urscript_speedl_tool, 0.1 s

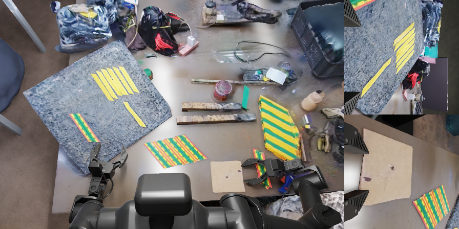R 364 1286 262, -77 64 -6, -9 -1 100, 68. L -282 1163 383, 9 28 96, 100 0 -10, 108. Camera 1301, 0 91 42, 100 0 0

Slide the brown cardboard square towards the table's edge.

speedl(in_tool([0.006, 0.003, 0.005, 0.08, 0.00, 0.13]), a=5) # right
rq_move(99) # right
speedl(in_tool([0.000, 0.000, 0.000, 0.00, 0.00, 0.00]), a=5) # left
rq_move(0) # left
